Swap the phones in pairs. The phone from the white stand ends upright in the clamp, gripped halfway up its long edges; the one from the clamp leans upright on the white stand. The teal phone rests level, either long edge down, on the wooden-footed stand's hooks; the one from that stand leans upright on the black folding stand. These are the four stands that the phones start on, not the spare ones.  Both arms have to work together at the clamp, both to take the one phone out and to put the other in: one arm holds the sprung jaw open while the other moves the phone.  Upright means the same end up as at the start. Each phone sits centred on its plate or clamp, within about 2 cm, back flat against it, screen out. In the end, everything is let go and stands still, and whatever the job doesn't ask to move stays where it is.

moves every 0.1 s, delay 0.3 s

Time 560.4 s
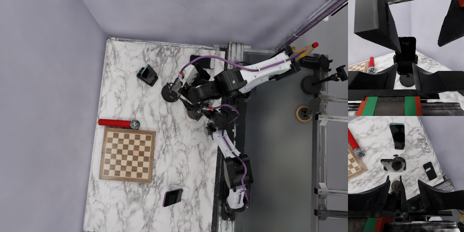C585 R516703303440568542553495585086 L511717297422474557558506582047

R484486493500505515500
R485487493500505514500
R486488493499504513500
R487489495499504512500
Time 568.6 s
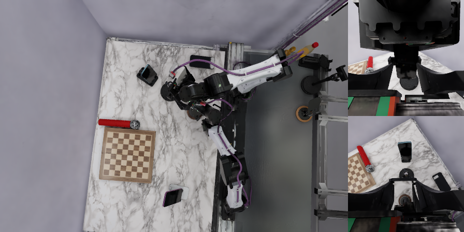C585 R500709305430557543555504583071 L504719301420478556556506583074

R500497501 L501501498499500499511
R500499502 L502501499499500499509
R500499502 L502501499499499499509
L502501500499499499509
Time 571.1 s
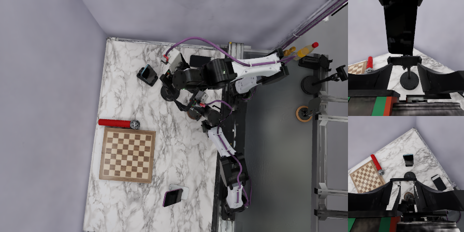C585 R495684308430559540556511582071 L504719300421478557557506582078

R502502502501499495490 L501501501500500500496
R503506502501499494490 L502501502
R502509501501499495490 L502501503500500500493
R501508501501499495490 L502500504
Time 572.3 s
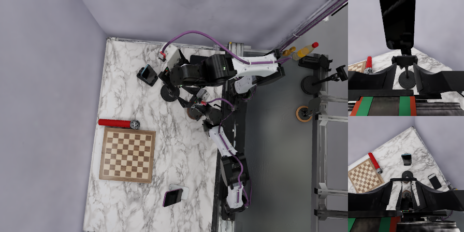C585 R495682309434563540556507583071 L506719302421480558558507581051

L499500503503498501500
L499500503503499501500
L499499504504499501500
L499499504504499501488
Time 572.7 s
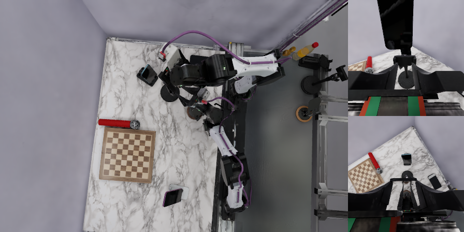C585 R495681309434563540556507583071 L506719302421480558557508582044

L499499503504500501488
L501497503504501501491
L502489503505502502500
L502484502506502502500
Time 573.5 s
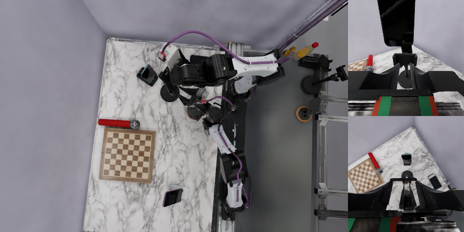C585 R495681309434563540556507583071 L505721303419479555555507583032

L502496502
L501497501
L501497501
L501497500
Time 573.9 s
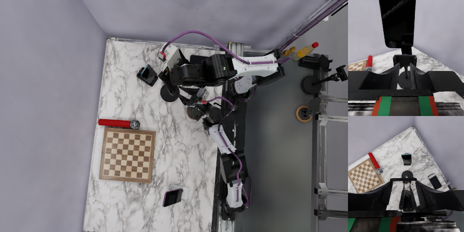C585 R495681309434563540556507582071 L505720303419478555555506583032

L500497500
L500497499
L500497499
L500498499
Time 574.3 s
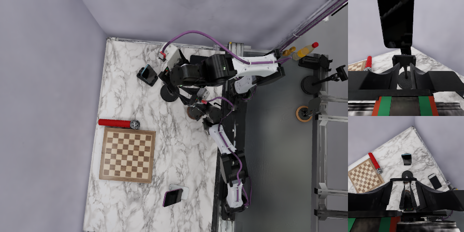C585 R495681309434563540556507582071 L506720303420478556556506583032

L500498499
L500498499
L500498499
L500498499
L500498499
hold
L505496496
L511495492
L518494480499499498500
L525495470498499497500
L520496460497497494540
L510495455498496492540
L500497452498494491540
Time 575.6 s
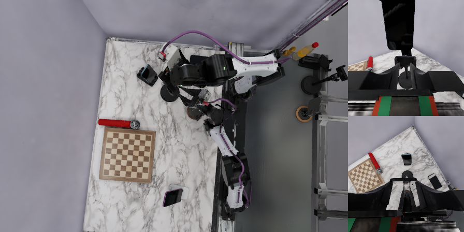C585 R495681309434563540556507582071 L509718299420479557557507582032

L496506465497495492517
L495514465495495492512
L493520462493495491500
L491522453491494489500
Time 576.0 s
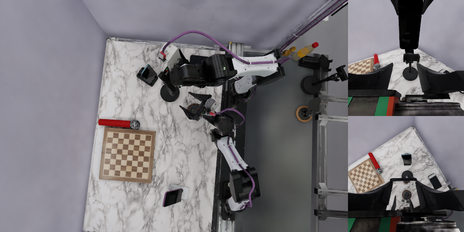C585 R495681309434563540556507582071 L513709286419482556556503583084

L490515461493494491500
L491510461495495492500
L492515459494495492500
L492523453491495490500
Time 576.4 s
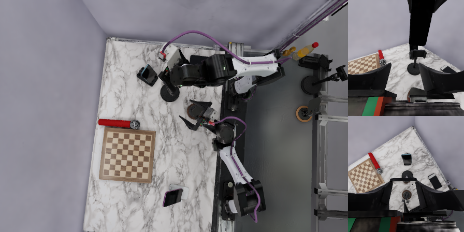C585 R495681309434563540556507582071 L512708275417490554554502584086

L492521462492495492500
R504502496499500498490 L493518462493496492500
R509504491497500497490 L494521462493496492500
R513507487495500495490 L494525455491496490500
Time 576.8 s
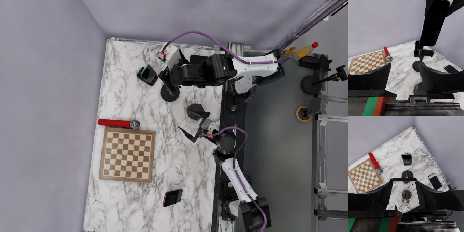C585 R495681309434563540556507582071 L511706264415494552552500586086

R513508488496500495490 L494522464492497492500
R515513480494499492490 L495522464492497492500
R517517474492499490490 L495526463491498491500
R520521467489498488490 L495530457490497490500
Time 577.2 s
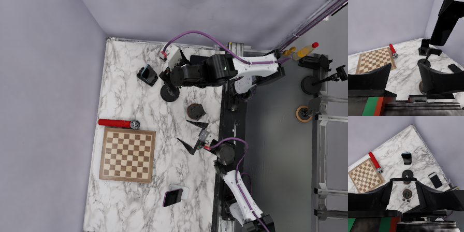C585 R497682308435565540557508581071 L509704252412499548548498588086

R518520473491499489490 L495527465491498491500
R517524470490499488490 L496526465492498491500
R515526467489500487490 L496530464491498490500
R515530460488500485490 L496534457490497489500
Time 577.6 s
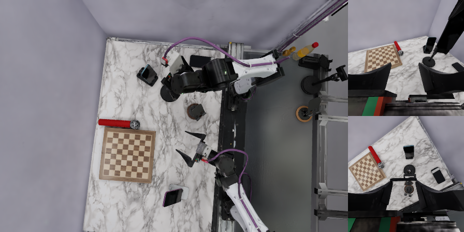C585 R500685300439572534557510581071 L507702238411504545545497589086

R513526467490500487490 L497531466491497490500
R513527467490501486490 L498531466491498490500
R513527466490501486490 L498534465490498489500
R513530461489501485490 L496537457489497488500
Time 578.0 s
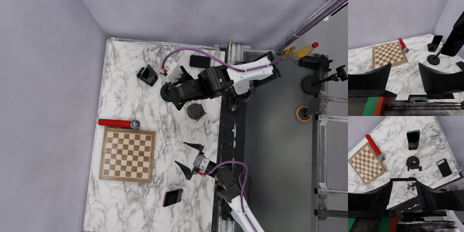C585 R502692290446580527558512581071 L505702226410509542542496591086

R512526467491500486490 L498533466491497489500
R513527467491501486490 L499533467492498489500
R513527467491502486490 L500538466491498488500
R513530462490501485490 L500540459490498486500
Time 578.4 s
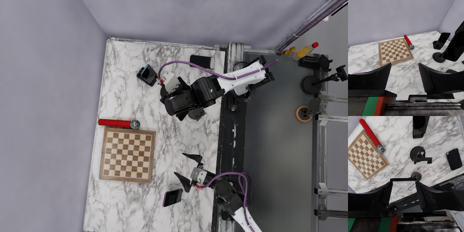C585 R502698282453586521560513579071 L504703216409514539539497592086

R513525468492501486490 L499535466491497488500
R513526467492501485490 L501534468492498488500
R513526466492502486490 L502538467491498487500
R514529462491502485490 L502540460491498486500
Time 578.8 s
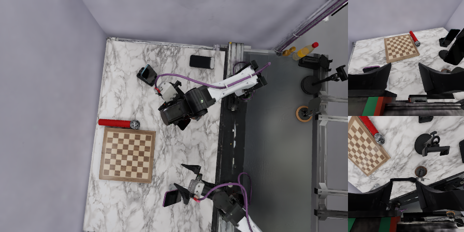C585 R502707271463592514562513577071 L503705201408520534534497594086

R515525469493501486490 L501535467492498487500
R514526468493501486490 L502536469492499487500
R513526467492502486490 L502538469491499487500
R513529461491502485490 L502539462491498486500
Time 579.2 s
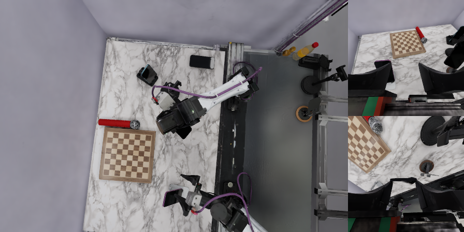C585 R502713263471595509565512575071 L503707191408525530530496595086

R513524467492501487490 L501534468492499488500
R514525466492501487490 L502533474493500488500
R515524466492502487490 L502533477494501488500
R516527461491502485490 L502533473494500488500
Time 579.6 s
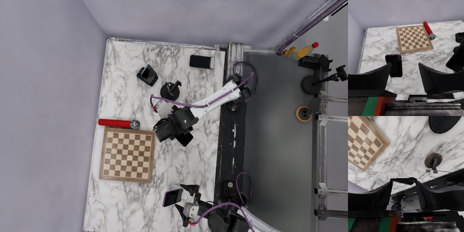C585 R503722254480598505567510574071 L503711179408532524524497597086

R516524467493502486490 L502530477495500490500
R517525467492502486490 L502527489496502491500
R518524467492503486490 L502525499496504492500
R518526463491503485490 L501523502497504493500
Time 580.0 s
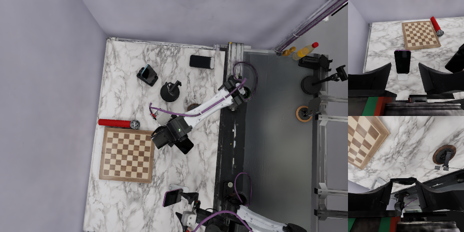C585 R503729245488599499569509572071 L503713170409537519520497598086

R519523468492502485490 L500522501497502493500
R520524466492501485490 L499521500497502493500
R520522465491502484490 L499521500497501494500
R520523460490502484490 L499518498497501495500
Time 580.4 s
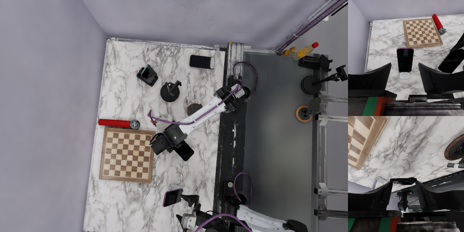C585 R504739235496600493572507569071 L504715169410538521521498598086

R520519467491502485490 L499513499498500496500
R522520469491501485490 L498505499
R522516473491501485490
R520515473491501486490 L499497499
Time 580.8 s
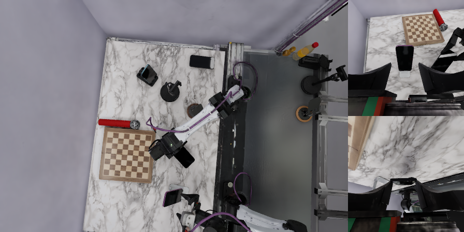C585 R504747226504599487574506567071 L504719169412543521523499597086

R520515475492501486490 L499497499
R520511479493501488490 L499497499
R520508485495500489490 L499497499
R519506489496500490490 L499497499
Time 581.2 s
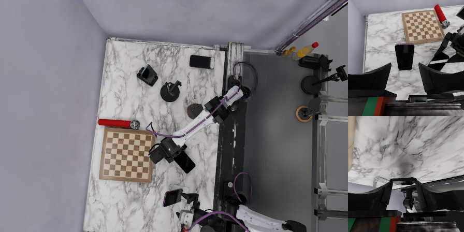C585 R505754219510598481575506566071 L504720169413544521523499597086

R519508493497500490490 L499498499
R519511495498500490490 L499497500
R520512496498499490490 L499497499
R522513498499499489490 L499498500
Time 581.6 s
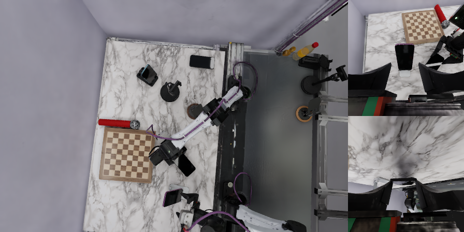C585 R505755216510597477576507565071 L504720169413544521523499597086

R523514499499499489490 L499497499
R524512499499499489490 L500498500
R523508499499499489490 L499498500
R522505499499499490490 L499498500
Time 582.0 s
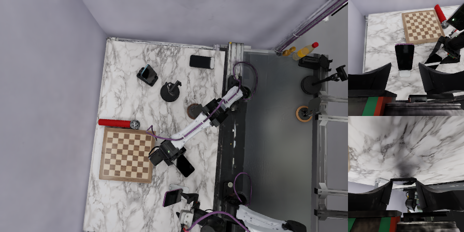C585 R505758215510597476576509565071 L504720169413544521523499597086

R522503499499499490490
R522503499499499490490 L500498500
R523503500500499489490 L500497500
R521502500500499490490 L500498500
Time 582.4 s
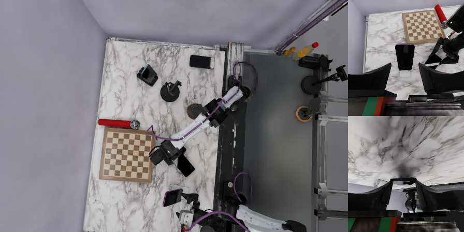C585 R505759215510597476576508565071 L504720168413544521522499597086

R517501500500499492490
R512501502500499494490
R507501503501500496490
R502501503
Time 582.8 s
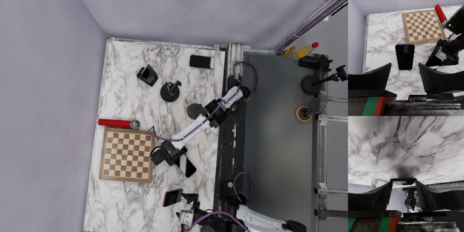C585 R508760214514596475576506565071 L504720168413544520522499597087

hold
R498500501
R497499500
R497499500
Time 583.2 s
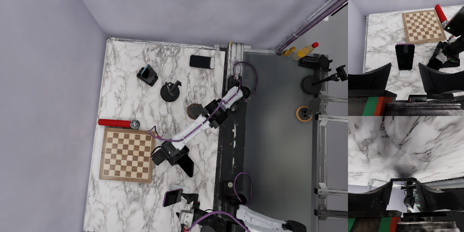C585 R511760215519595475576502565071 L504720168413544520522499597087

R497499500
R497499500
R497499500
R497499499
R497499500
R496504500 L492504502
R495508500 L485508504
R495513499 L476513505499500501500
R496516499 L471518506
R497515499 L473517506
R498512500 L477515505499499503500
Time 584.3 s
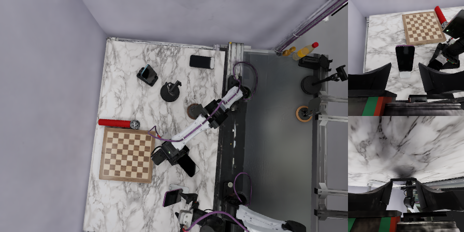C585 R511761215520595476576501565071 L501721169413544520522499597087

R499509501 L484510504500499504500
R500508502 L488510503
R500507502 L495512502
R501507502 L500513502
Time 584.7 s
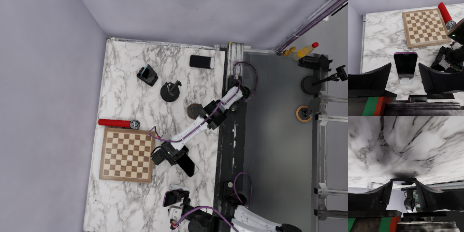C585 R510764214519595475576502565071 L494726170413545520522500598087

R501507502501500500517 L503513501
R501507502501500500517 L504514501
R500506502501500500516 L505515501499500497500
R500505502 L506516501499500497500
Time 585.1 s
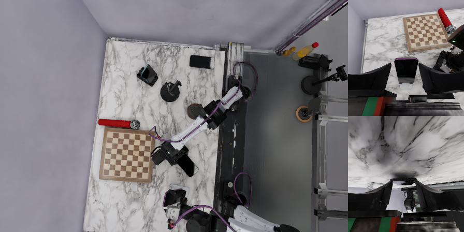C585 R510764214519595475576502565071 L490725171411542520522500598087

R500504502 L505514500499500497500
R500504502 L503508500
R500503502 L501502500
R500502502
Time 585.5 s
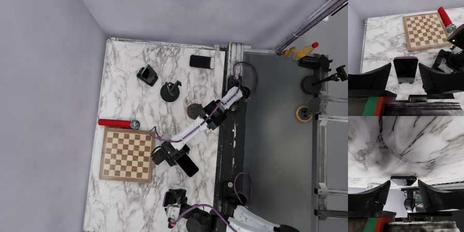C585 R510765214519595475576502565086 L491727171412543520522501598087

R499502501
R499498501
R499494501
R499486501
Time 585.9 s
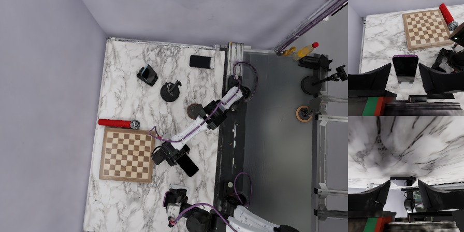C585 R511765214520595475576502565086 L491728171412544519522501598087

R498480500
R498477500
R498479500
R499480501
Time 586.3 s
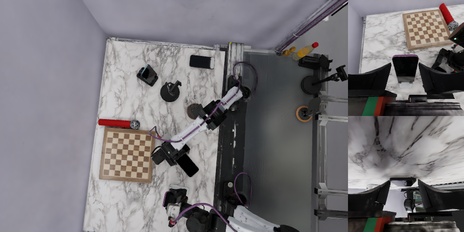C585 R511765214520595475576501565086 L491728171412544519522501598087

R500479501
R499477501
R499475500
R498474500
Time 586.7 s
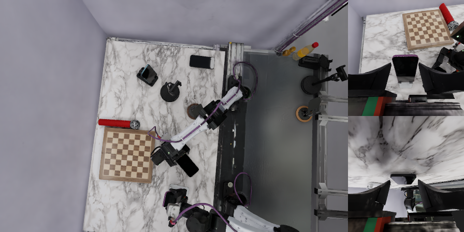C585 R511763214521595476576500565086 L491728171412544519522501598087

R498475500
R498477500
R498479500
R498480500
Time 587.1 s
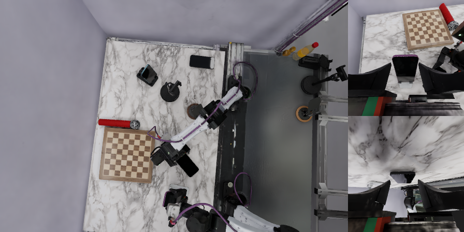C585 R511761214521595476576500565086 L491728171412544519522501598087

R498480499499500503500
R498482499499500503500
R498484499498500503500
R499487499
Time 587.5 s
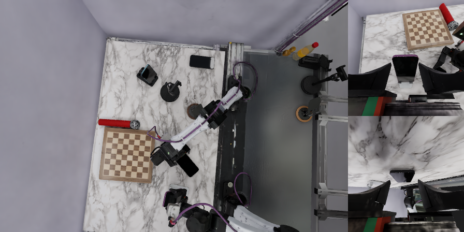C585 R511760215522595476576499565086 L492728171412544519522501598087

R499492499
hold
R501504500
R501506500
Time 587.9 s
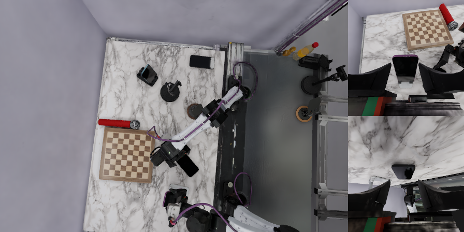C585 R510754214519595474576503565086 L492728171412544519522501598087

R501506500
R501505500
R501505500
R501505500
R501505501
R501505501
R501505501
R500503500
R500502500
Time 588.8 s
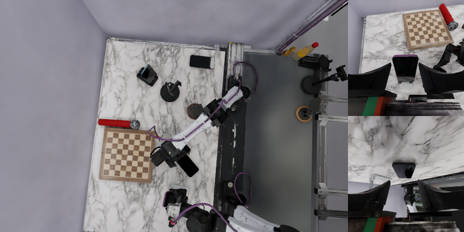C585 R510754214519595475576503565086 L492728171412544519522501598087

R500502500
R500502500
R500502500
R500502500
R500502500
R500502500
R500502500
hold
R492497512504500503500 L500500500500500500460
R485492524507499506500 L500500500500500500460
R485491524506499506500 L500500500501500500460
R480485530507499509500 L500500499500500500460
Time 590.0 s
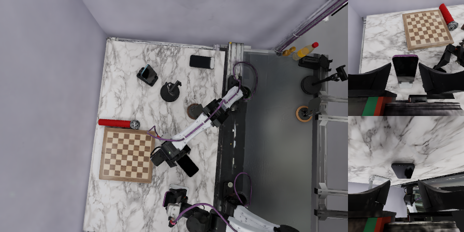C585 R511755215519595475576502565086 L492728171412543519522501598081

R477478534508498511500 L500500499500500500460
R476472537509497513500 L500500499500499500460
R472466540508496515500 L498497499
R470461542508495517500 L497493499
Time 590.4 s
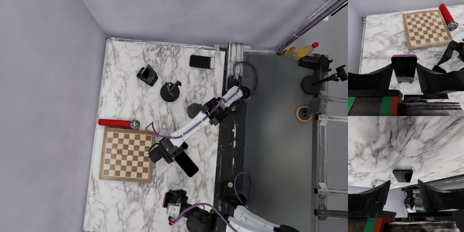C585 R506757222514597483576501565086 L492728171412543519522501598071

R469458542508494518500 L496490501
R469459542508494518500 L497481501
R469460541509493518500 L499472502500500499490
R470462542509493518500 L500464503
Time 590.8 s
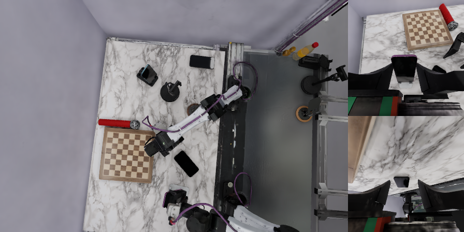C585 R498754234505600492574502567086 L492728171412543519522501598071

R469463542509493518500 L505466512500501497490
R469462543509493518500 L510473520499501494490
R469462543510493518500 L514481525498501491490
R468464543510493519500 L516491529497500488490
